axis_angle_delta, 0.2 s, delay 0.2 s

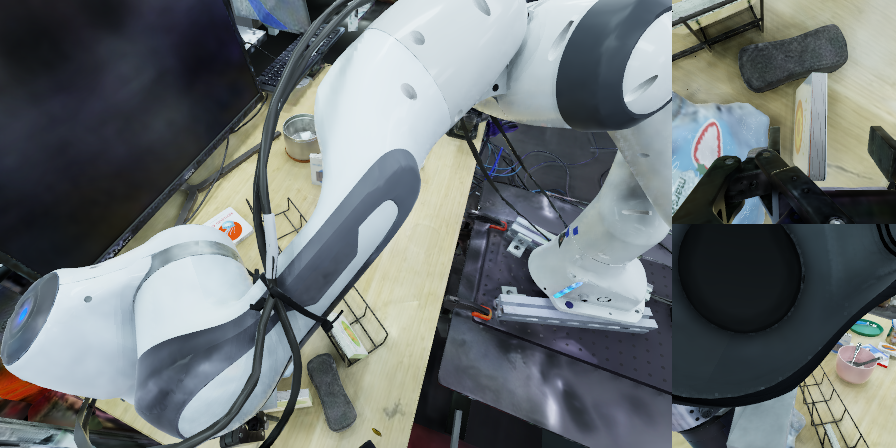R 442 460 126, -37 -13 -92, -52 85 8, 66. Camera 320 497 684, 23 -53 -82, -92 -39 0

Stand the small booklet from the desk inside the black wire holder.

position: -1.3 -0.8 -3.5; rotation: 0.04 -0.01 -1.00 4.0; gripper: 6.6
